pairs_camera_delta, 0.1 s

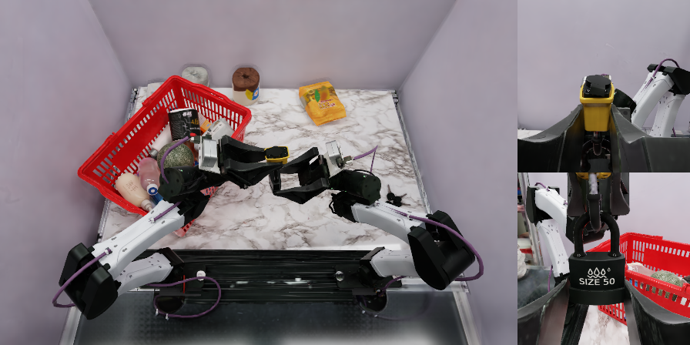R 50 16 716, -90 -11 -42, -11 -88 46, 57. L 32 -30 621, 86 -31 -42, 11 89 -44, 25. Camera 973, 2 -47 -88

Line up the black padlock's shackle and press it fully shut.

R: position x=+0 y=-2 z=-5 rotation rx=+0.1 ry=-1.1 rz=+1.2 grip=-40 | L: position x=-1 y=-1 z=-1 rotation rx=+0.4 ry=+0.4 rz=-0.4 grip=-25
